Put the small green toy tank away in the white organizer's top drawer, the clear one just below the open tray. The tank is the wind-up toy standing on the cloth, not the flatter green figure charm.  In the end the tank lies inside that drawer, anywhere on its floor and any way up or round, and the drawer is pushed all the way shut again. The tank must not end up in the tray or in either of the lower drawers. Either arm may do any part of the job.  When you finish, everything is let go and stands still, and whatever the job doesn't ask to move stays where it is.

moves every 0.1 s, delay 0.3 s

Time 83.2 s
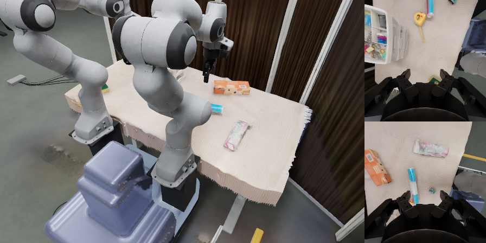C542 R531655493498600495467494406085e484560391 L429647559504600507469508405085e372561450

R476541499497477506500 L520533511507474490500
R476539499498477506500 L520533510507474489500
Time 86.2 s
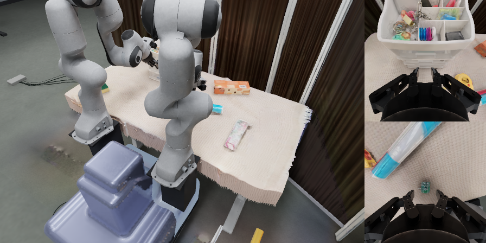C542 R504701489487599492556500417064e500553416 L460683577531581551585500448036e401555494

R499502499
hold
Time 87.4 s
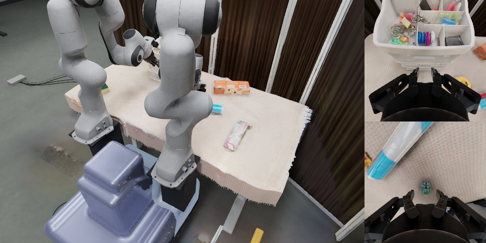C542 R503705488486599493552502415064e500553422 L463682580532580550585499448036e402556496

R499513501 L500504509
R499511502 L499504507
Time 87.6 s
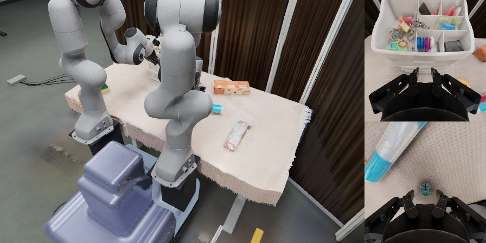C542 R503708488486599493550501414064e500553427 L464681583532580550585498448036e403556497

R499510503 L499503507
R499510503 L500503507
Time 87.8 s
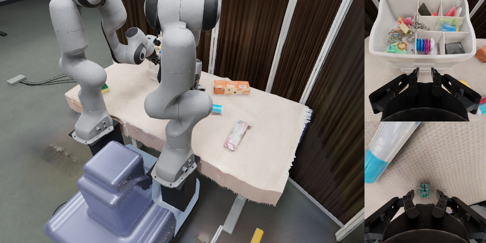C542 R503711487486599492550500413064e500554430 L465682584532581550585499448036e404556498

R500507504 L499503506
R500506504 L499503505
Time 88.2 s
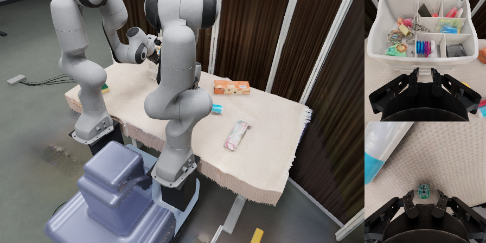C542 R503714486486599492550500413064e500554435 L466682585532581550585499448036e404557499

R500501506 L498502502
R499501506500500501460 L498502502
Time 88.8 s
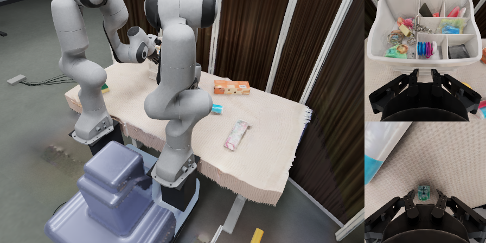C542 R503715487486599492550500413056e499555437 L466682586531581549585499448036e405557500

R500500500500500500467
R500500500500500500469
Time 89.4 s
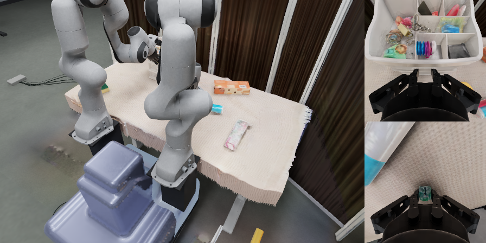C542 R503715487486599492550500413031e499555438 L466683586531582549585500447036e405557500

hold
hold
hold
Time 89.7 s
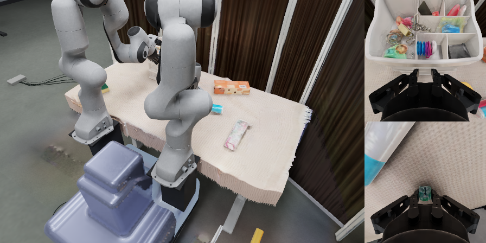C542 R503715487486599492550500413031e499555438 L466683586531582549585500447036e405557500

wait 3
R498486506499501502490 L500499500501500500518
R497473513499501504490 L500499500501500500518
R497472513499501505490 L500499500501500500514
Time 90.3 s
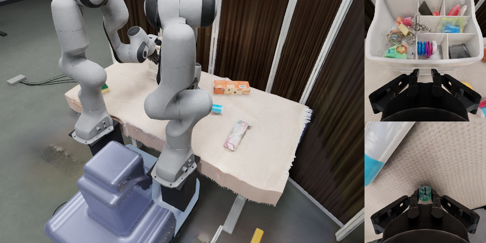C542 R503715487486599492550500413031e499555438 L466683586531582549585500447036e405557500

R497462517500502505490 L500499500501500500506
R496457518500502506490
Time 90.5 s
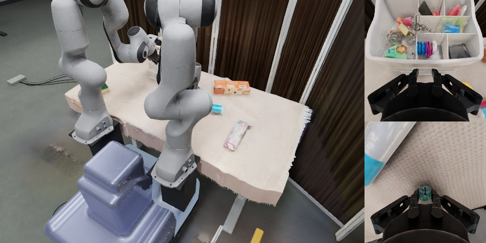C542 R502714488486599492551500414031e499555437 L466683586531582549585500447043e405557500

R495452520500502506490 L501497501
R497461514500502504490 L500498500
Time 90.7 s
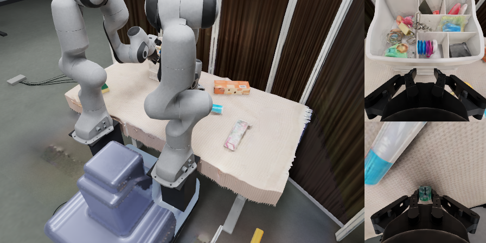C542 R502710492483598492551502414031e500554433 L465683586530582548585500447053e405557500

R497461515500502503490 L500498500
R496462516500502503490 L500498500
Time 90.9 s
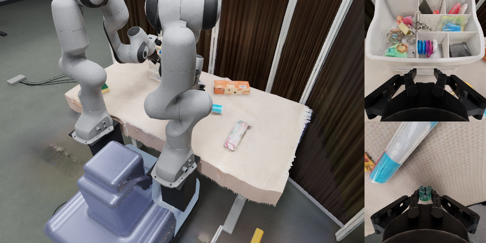C542 R501706495480598492551503414031e501554430 L465683586530582549585500447053e405557500

R495460519499501503490 L500498500
R494458523500501503490 L498498497
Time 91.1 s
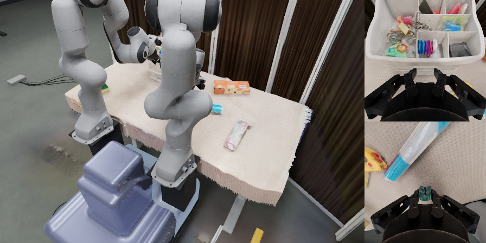C542 R500701498477597493551505414031e501553426 L465683586530582549585500447053e405557500

R493458526500500503490 L496498494
R493463522 L496498492
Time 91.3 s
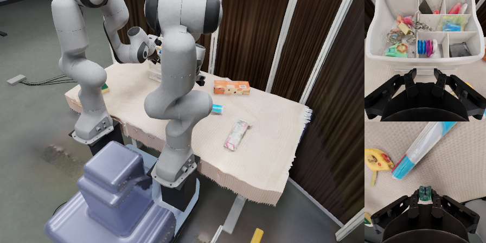C542 R498695502475597493551507414031e501553423 L465683586530582549585500447053e405557500

R491465523499500502490 L493498487
R488466525499499502490 L490498483
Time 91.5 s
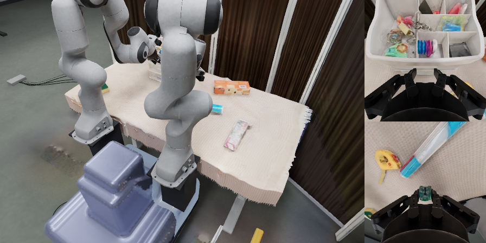C542 R498691506473596494551509414031e501553422 L465683586530582549585500447053e405557500

R489472519 L490498482
R488473522499499501490 L488498478
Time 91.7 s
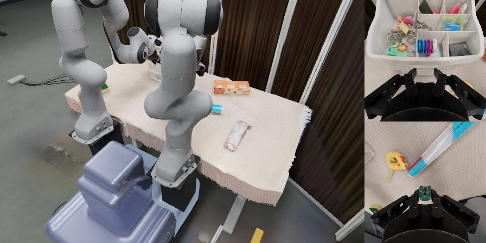C542 R497685511471596495552511415031e501553421 L465683586530581550585501447053e405557500

R487475525499499501490 L487498475
R485475530499498501490 L485498473
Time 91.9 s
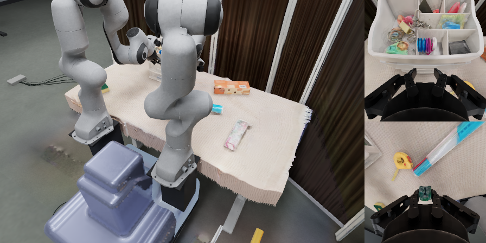C542 R495681516470595495553512416031e501553421 L464683584530581550585501447053e405557499

R483475534499498500490 L485498472
R482476536499498500490 L484498471
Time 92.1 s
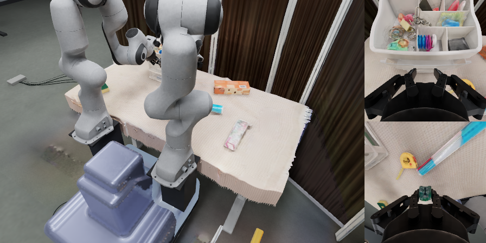C542 R494678518470595496554513417031e501553422 L463683583530581550585501447053e404556498

R482477537500497500490 L485498471
R482479538500497500490 L485498472
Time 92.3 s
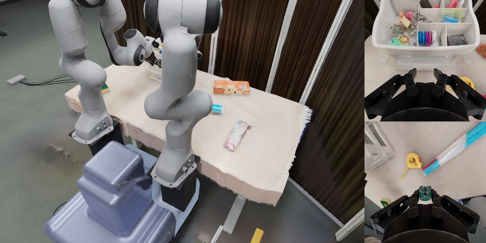C542 R492673524469595497556515418032e501553424 L461683580530581550585501447053e403556496

R482481538500496499490 L486498473
R481483538500495499490 L487497475
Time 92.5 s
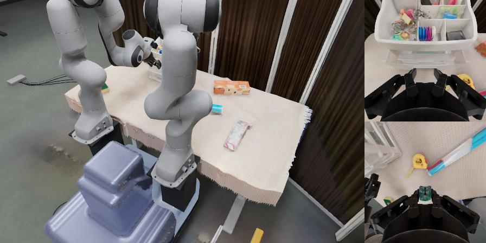C542 R490671529470595497557516420032e500553426 L460683578530581550585501447053e402555495

R481484539500495499490 L488497476
R481485540500494498490 L490497479
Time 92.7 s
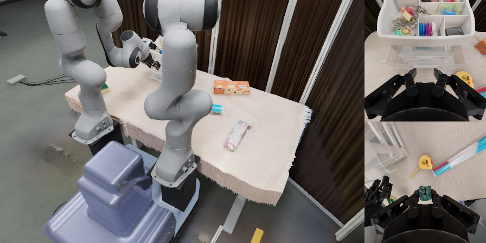C542 R486667536470595499560518422032e499554430 L457683574530581550585502447053e400555492

R481487540501493498490 L491497481
R482489541501492497490 L494497485
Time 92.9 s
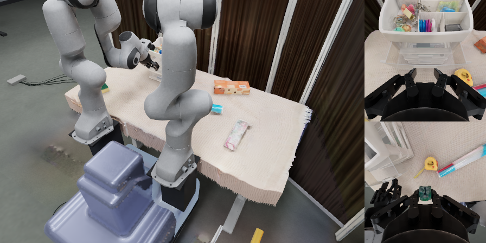C542 R483665542470596499562519424032e499554434 L456683572529581550585502447053e399554490

R482490541502491496490 L496497488
R483492541502490495490 L498497490
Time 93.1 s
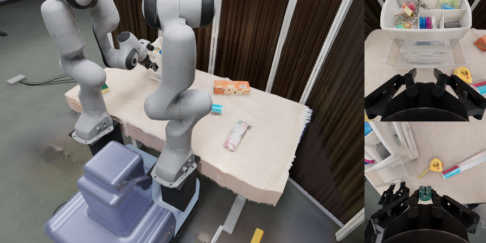C542 R481664546471596500564519426032e498555438 L455683570529582550585502447053e398554489

R484494541502489494490 L499497492
R486496539502489493490 L500497492
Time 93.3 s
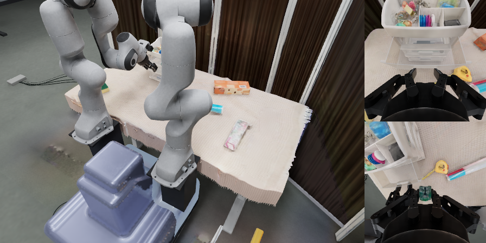C542 R477663552471596500567520428032e497556442 L454683569529582550585502447053e397554488

R489498535502490493490 L500497493
R492498529501491494490 L500497494
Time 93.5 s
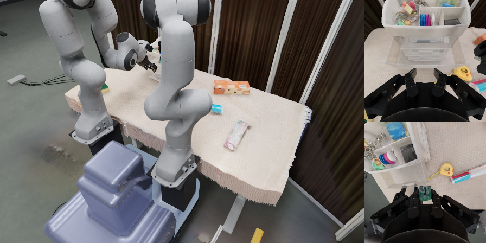C542 R473662560473596502571521433032e495558448 L454683569529582550585502447053e397554487

R497497520501493495490 L500498496
R499496516500494495490 L500498499
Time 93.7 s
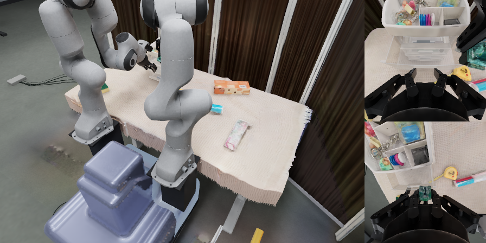C542 R470662566475597502575521437032e494559452 L454683568530582550585501447053e397554487

R501495513500495495490
R500495511500495495490
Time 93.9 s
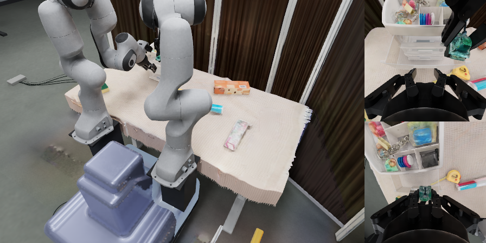C542 R468663569477597502578520440032e493561456 L454683567530582549585500447053e396554486

R500495510500496496490
R500495509500496496490
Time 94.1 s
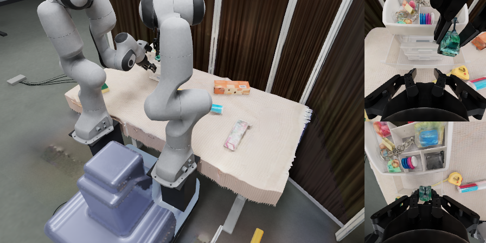C542 R467664572478597503579520442032e492562458 L454683567531581550585500447053e396554486

R501495508500496496490
R502495508500496496490
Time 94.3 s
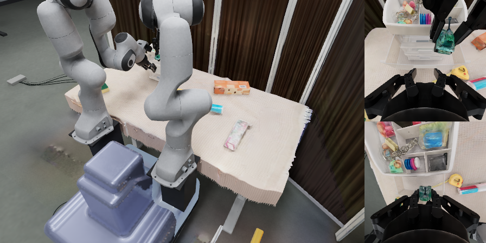C542 R466664573479598503581519444032e492563459 L454682567531581550585500447053e395554485

R502494508500497496490
R503494505500498496490
